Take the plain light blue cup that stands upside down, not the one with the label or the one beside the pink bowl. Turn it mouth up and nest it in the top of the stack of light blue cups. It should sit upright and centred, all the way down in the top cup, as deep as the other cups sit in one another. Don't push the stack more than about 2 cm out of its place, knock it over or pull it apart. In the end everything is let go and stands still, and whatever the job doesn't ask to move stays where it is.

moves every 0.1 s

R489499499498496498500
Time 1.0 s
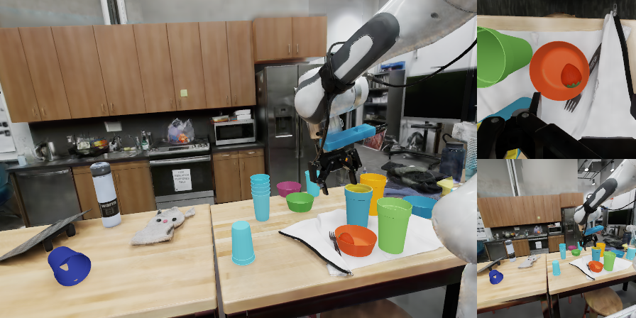C514 R571574419521597490404519481088e597467321

R477499498496492495500
R464498497494488492500
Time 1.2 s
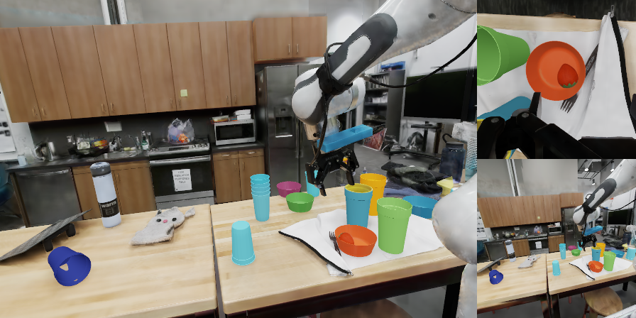C514 R568574418523597490405520477088e597467322

R456496497492485489500
R458496500492486489500
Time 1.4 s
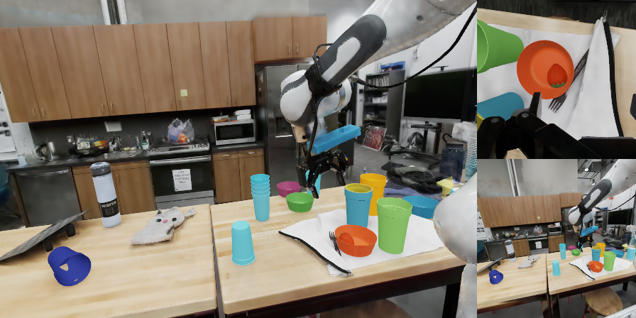C514 R561574417528595489408523468088e595466325

R457496502492486488500
R457497503492486488500
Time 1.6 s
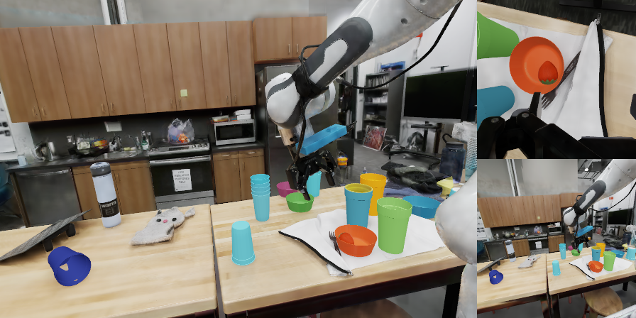C514 R556574416532594489411526462088e593466329

R460497503492487489500
R458498503492487488500
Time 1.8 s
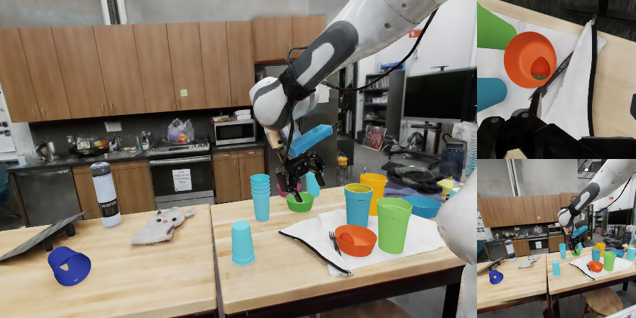C514 R548574416538592488417529452088e590467335

R456498503492486487500
R459498503493488488500
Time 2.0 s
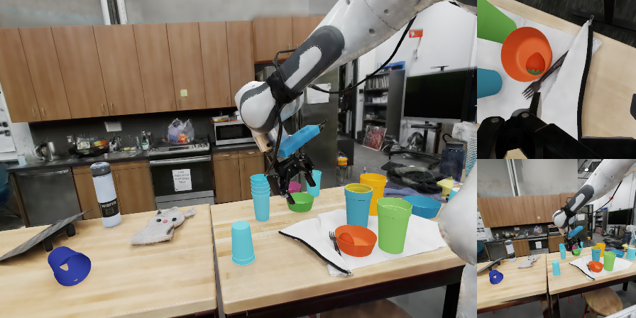C514 R542574415544589488423531445088e587468341

R456499503493487488500
R455500503492487488500
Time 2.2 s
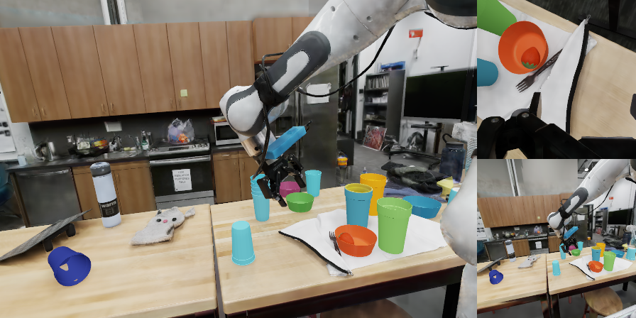C514 R536574415549586489429533438088e583469347

R459500504493488489500
R456502504493487488500
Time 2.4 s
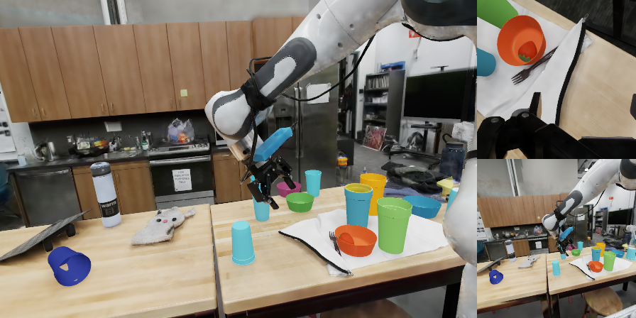C514 R530575414554583490435534432088e579472352

R455503504492486487500
R460502504493487489500
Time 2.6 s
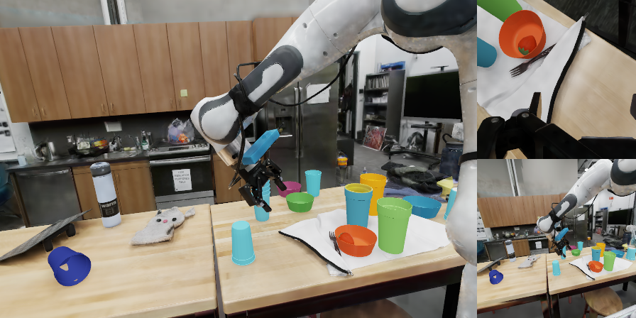C514 R524576414559580491442535427088e574475357

R457504504492486488500
R456505505491484487500
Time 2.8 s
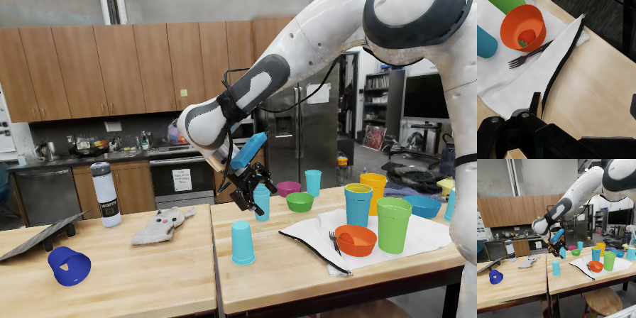C514 R519577413564577494449536421088e569479362

R463503506492487489500
R459506505492486489500
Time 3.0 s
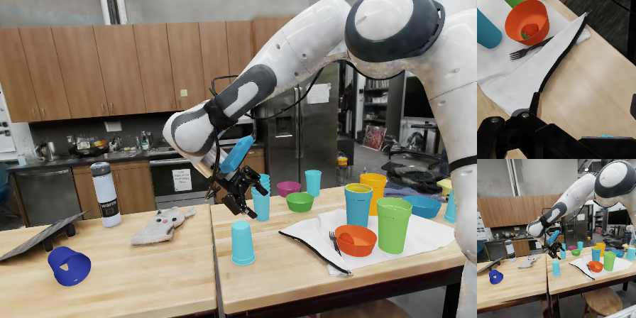C514 R513578413568573496458535417088e564483366

R457508505491484488500
R466505505493487490500
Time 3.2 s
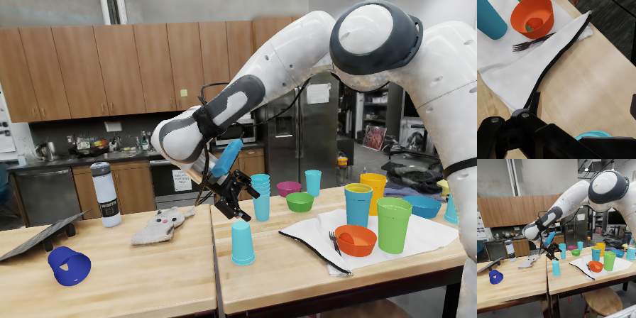C514 R509579413571570498464534413088e560487368

R463509504492486489500
R462511504491484487500
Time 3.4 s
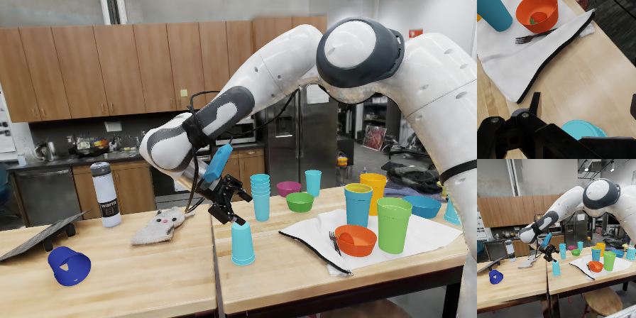C514 R505581413574567501472533410088e554492370

R459514505490481486500
R458519504490480485500
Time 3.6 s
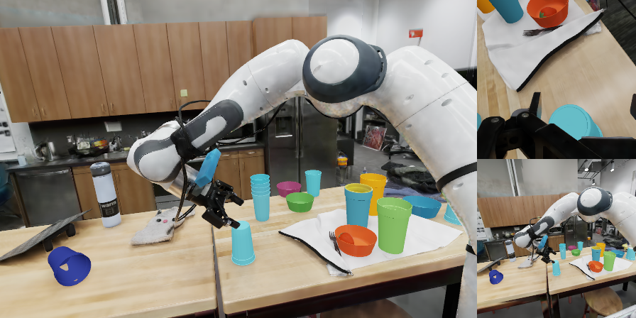C514 R498584413579561508487529405088e547500371

R461524504489480484500
R465526505489480484500
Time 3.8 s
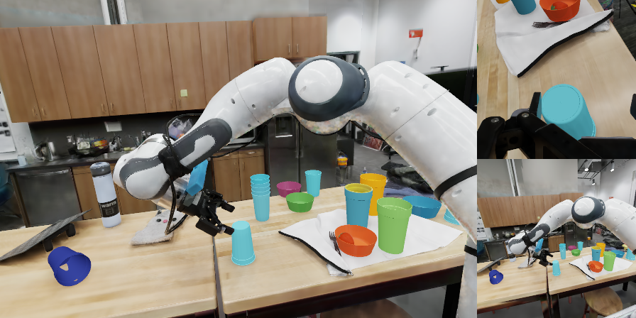C514 R493588413582556515501524403088e540508370

R471528506490481484500
R476528507490481485500
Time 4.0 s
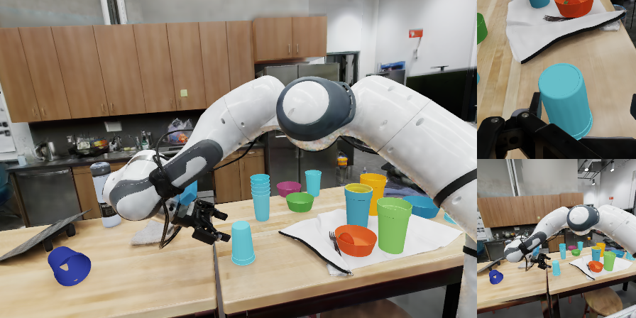C514 R489594414584550521513518403088e535515369

R483518506493487489500
R488515506494489490500
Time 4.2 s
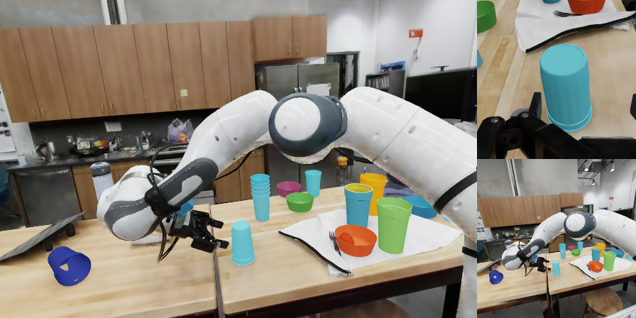C514 R487599414585547526522513403088e531520368

R492512507495490491500
R494511507495490491500
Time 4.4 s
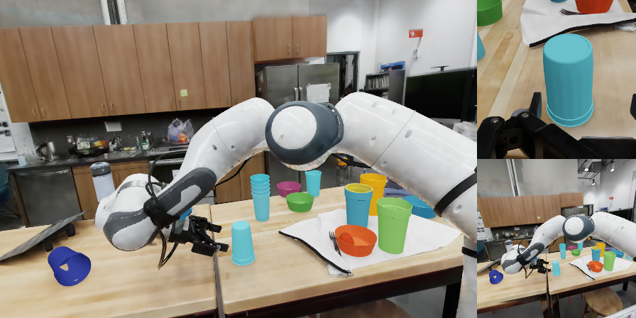C514 R486602414585544529528509404088e530523367

R495509506496491492500
R495508505497492493500
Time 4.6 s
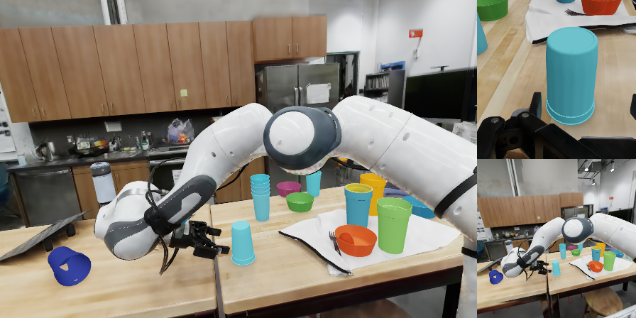C514 R486604415585542532532506406088e529525366

R496506505498493495500
R496505506499494496500
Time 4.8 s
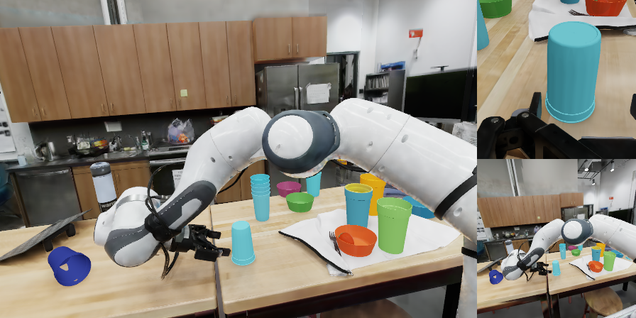C514 R486606415585540533535504406088e528526366

R496504506499494496500
R497505506499494497500
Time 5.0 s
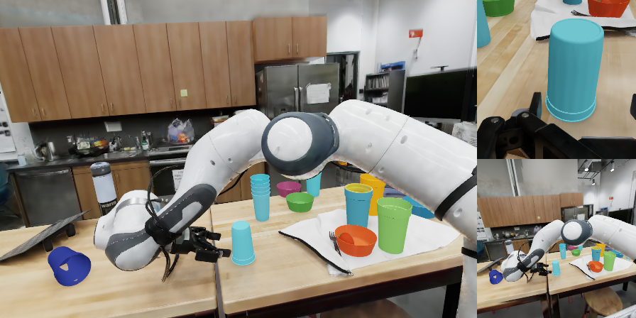C514 R486606415585539534536502407088e528527366

R497506506499494497500
R497504506499494497500
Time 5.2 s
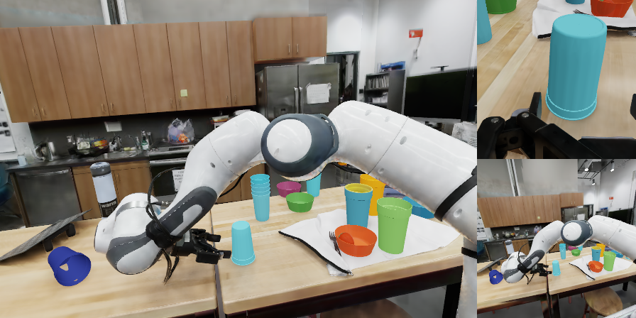C514 R486608415585538536539500408088e528527366

R497502506500495498500
R497499505500496499500
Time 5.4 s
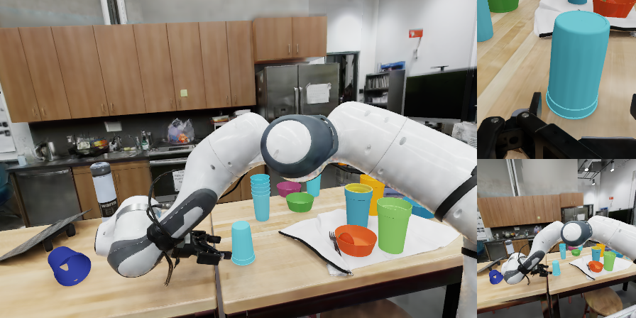C514 R486609415585538537540500408088e528528366

R496498505501497499500
R496496505
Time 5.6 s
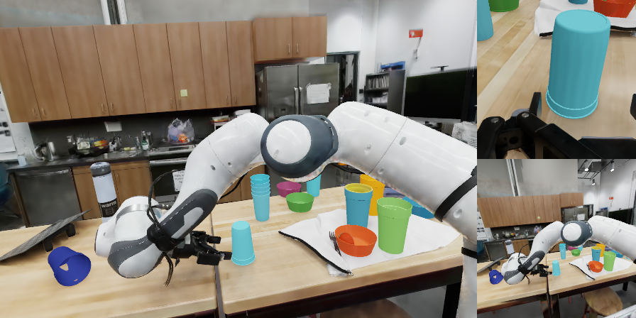C514 R486609415585538537540499408088e528528366

R496496505
R497497503
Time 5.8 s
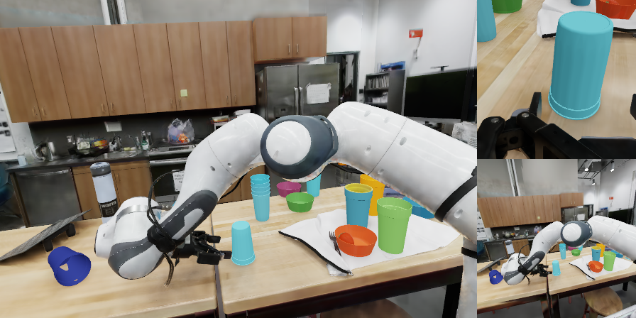C514 R486609416585537538541500409088e528528366

R497497502
R498498501
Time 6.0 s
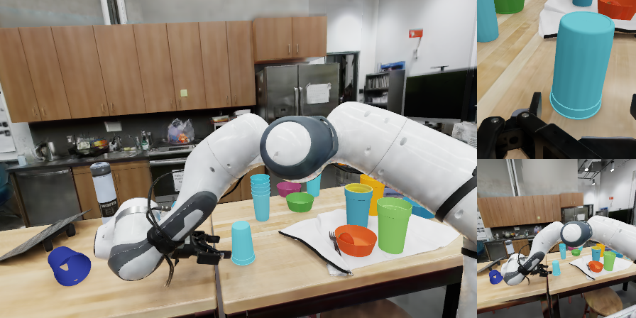C514 R486609416584537539542500409088e527528365

R499498501
R499498501
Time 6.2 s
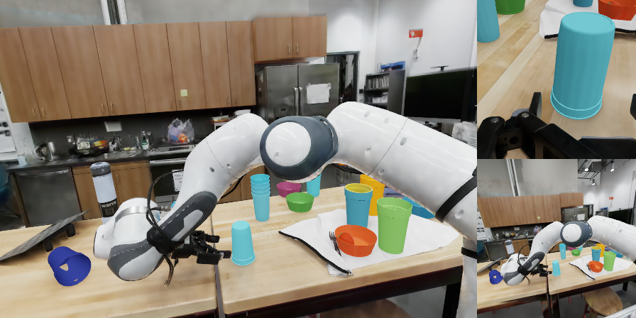C514 R486608416584537539542500409088e527528365

hold
hold
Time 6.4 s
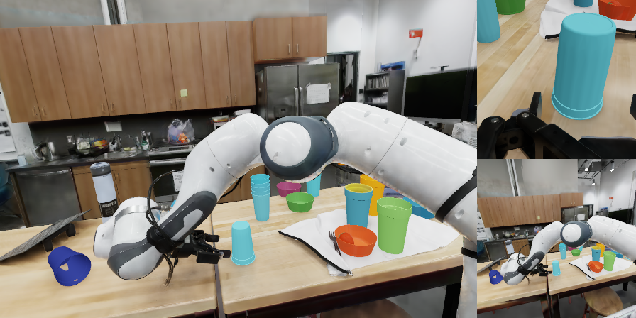C514 R485608416584537539542500409088e527528365

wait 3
R506506501
R512512504
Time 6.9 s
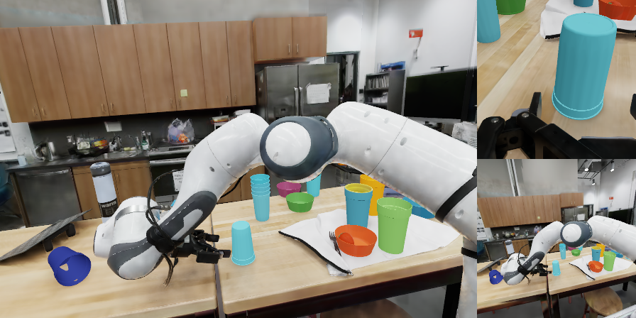C514 R485608417584537539542500409088e527528365

R519517506
R526521508
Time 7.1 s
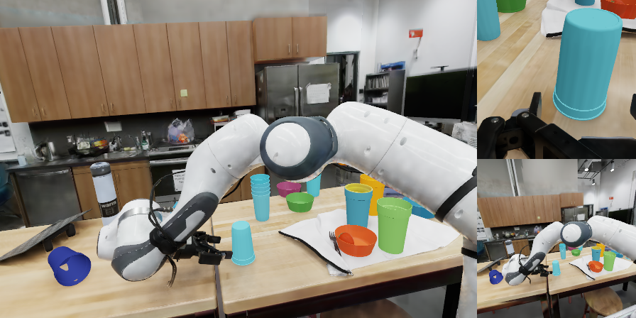C514 R487611418584537540543499410088e528528366

R529520509
R529517509
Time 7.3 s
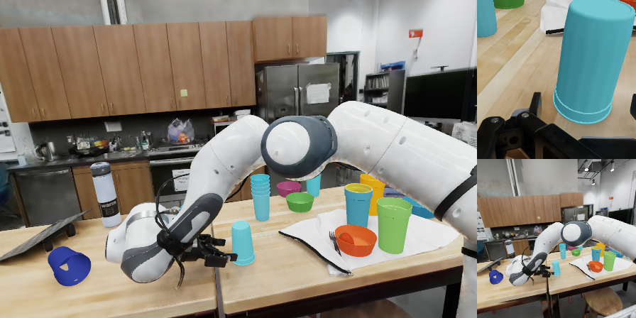C514 R490614419584536539543499410088e529528367

R527513507
R524509505
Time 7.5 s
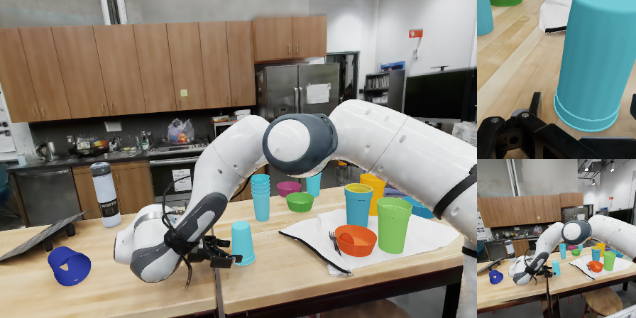C514 R493616421585537539542498409088e530527369

R521507503
R519506502
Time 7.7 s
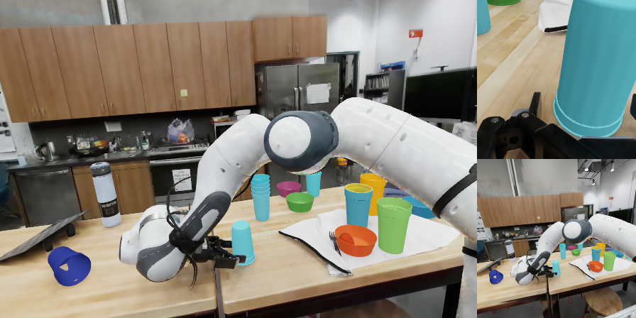C514 R496618422585537538542498409088e531526371

R516504501
R514504501
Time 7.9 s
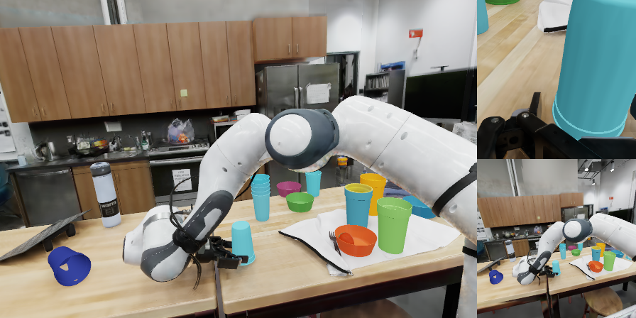C514 R497618423585537538542498409088e532525371

R512503500
R511502500
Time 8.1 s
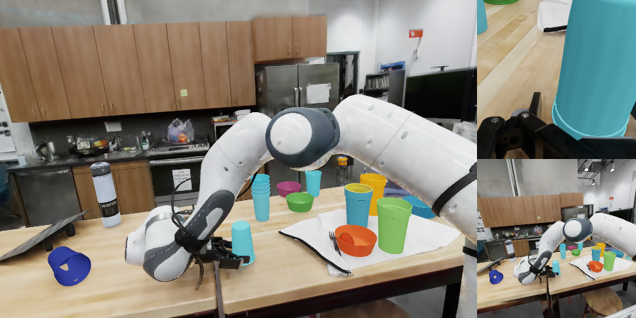C514 R499619423585537538542498409088e532525372

R509502499
R508501499
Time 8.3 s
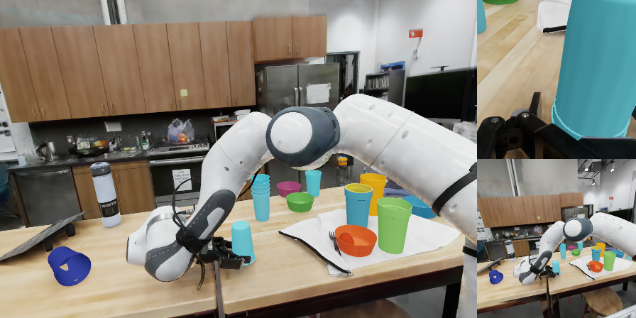C514 R499619423585537539542498409088e532524372

R507501499
R507501499
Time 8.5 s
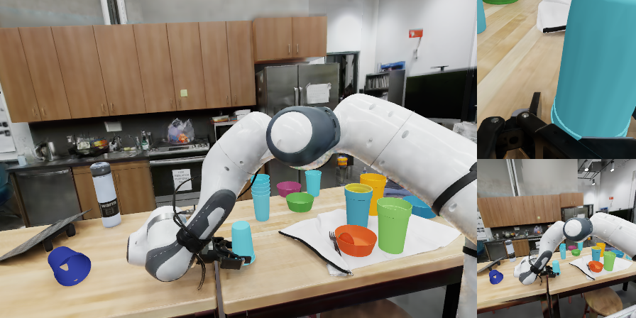C514 R500619423585536539542498409088e533524372

R507500499
R506500499
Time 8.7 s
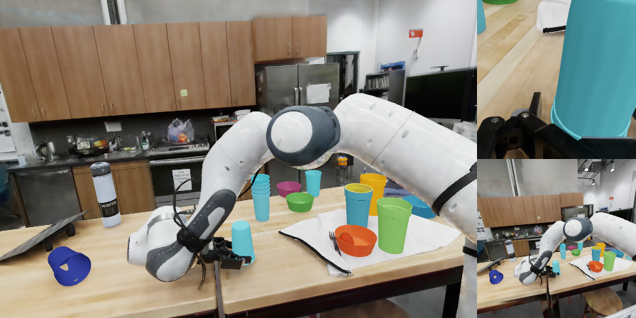C514 R500619423585536539542498409088e533524372

R505500499502500502460
R505500498501500502460
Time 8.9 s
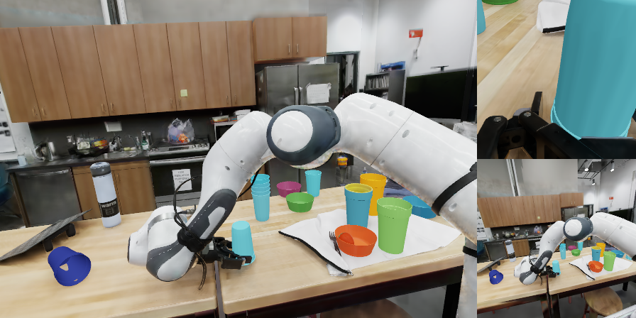C514 R500620423585537539542499409081e533523372

R505500498501500501460
R503500498501500501460
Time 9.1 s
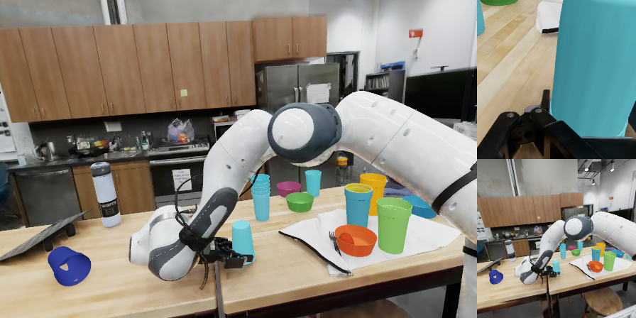C514 R501619424584537539542500409071e533522372

R501500498500500501460
R500500498500500501460
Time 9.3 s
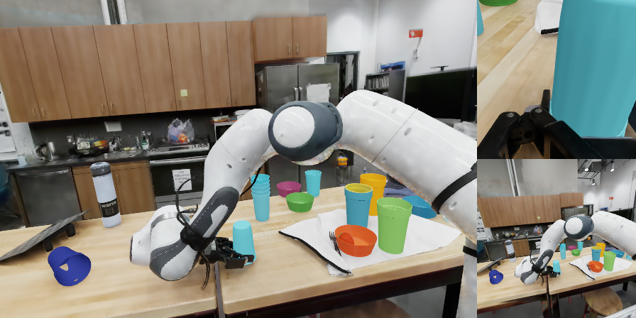C514 R501619423584537539542500409071e534522373

R499491499501500501460
R499483500502501501490
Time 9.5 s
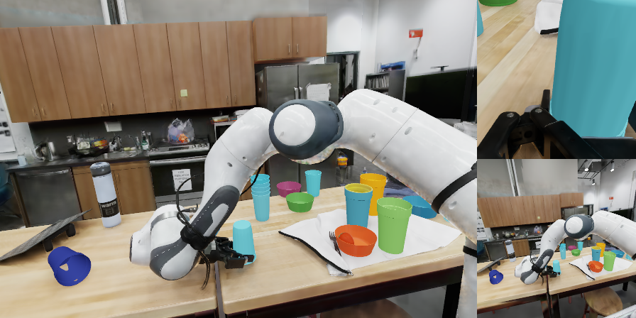C514 R501619423584537539542501409071e534521373

R499474501507501504490
R500467502512501507490
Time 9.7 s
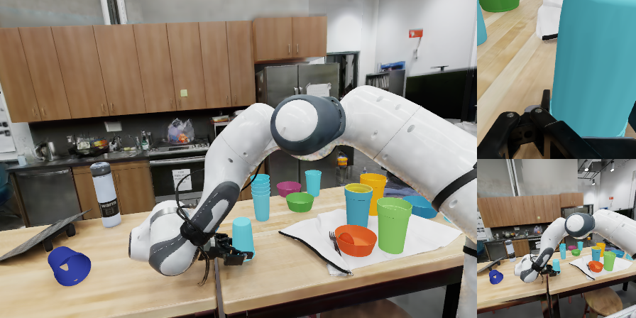C514 R501615424583538540542505409071e535518372

R502464502516501509490
R503463503518501510490
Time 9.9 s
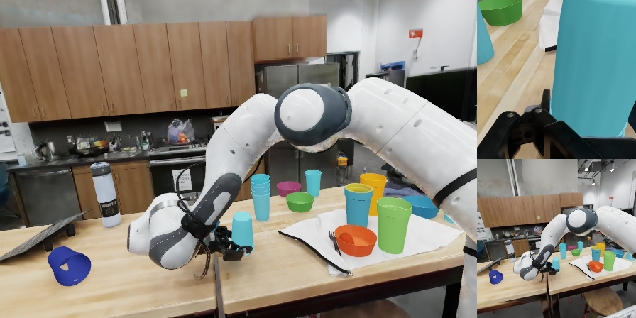C514 R501610424582538543540515410071e537514371

R504465504520501511490
R504467505520501512490
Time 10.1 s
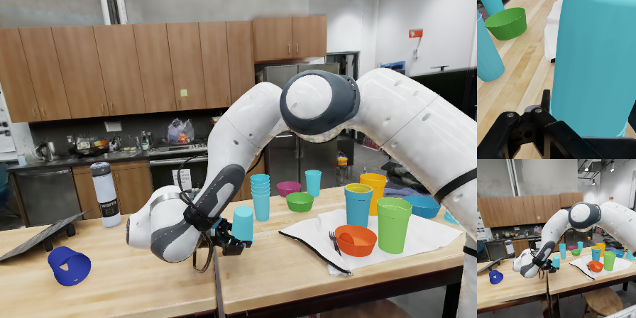C514 R501605425580538546538527412071e539509370

R505472506519500511490
R505475507518500510490
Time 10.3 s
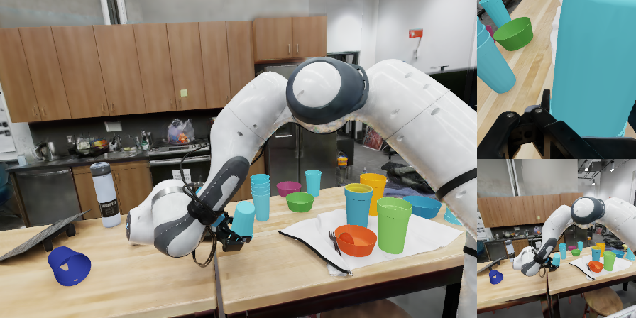C514 R501600425578538550536538415071e541505368

R504484506512500507490
R503491504507500503490
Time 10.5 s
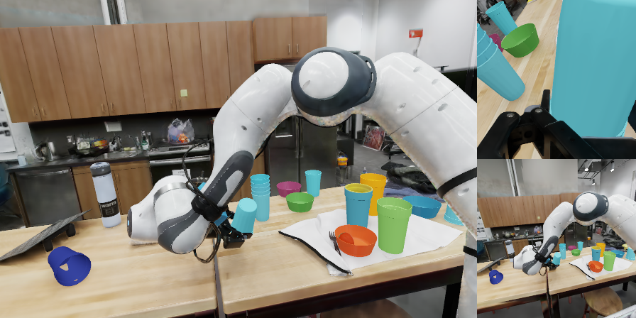C514 R501598426577538552535544417071e542502367

R502497504503500501490
R500500504
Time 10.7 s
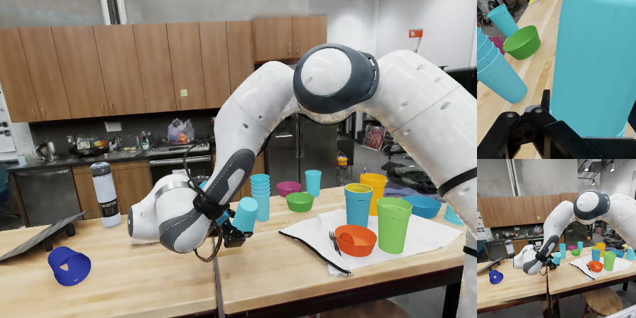C514 R502597426576538553534546418071e543501367

R499501504
R499500504
